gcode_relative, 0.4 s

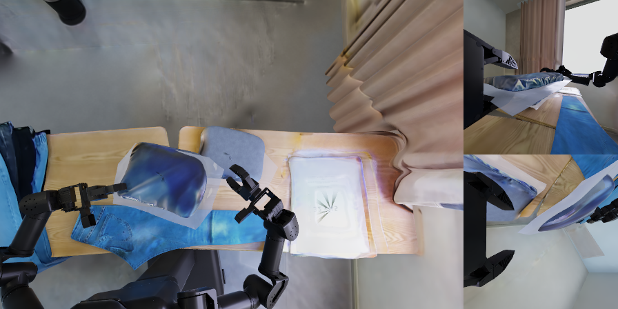R 439 -402 208, 76 61 -21, 42 -22 88, 94. L 442 5 211, 7 -100 -3, -1 3 -100, 49. Camera 385 -412 1196, 12 -2 -99, -17 -99 0

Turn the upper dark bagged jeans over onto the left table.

T1 G91 G1 X-11.0 Y43.0 Z13.9 A-2.5 B-5.3 C10.0 S94.2
T2 G91 G1 X-15.0 Y41.4 Z21.1 A-0.4 B0.1 C-1.2 S7.3
